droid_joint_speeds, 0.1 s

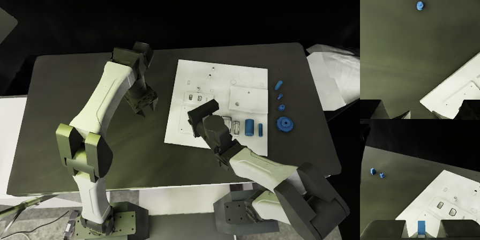R joints 32 78 25 32 7 2, 326 -72 81, 85 39 -36, 41 -91 0, 9. L joints -23 119 113 -83 -3 -55, 339 79 135, 5 4 -100, 54 -84 0, 34. Camera -20 -8 877, 40 -2 -92, -9 -100 -1

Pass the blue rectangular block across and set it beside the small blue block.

[0.49, 0.12, 0.06, 0.10, 0.25, 0.05, 1.00, -0.03, -0.03, -0.06, 0.04, 0.00, -0.02, 0.54]
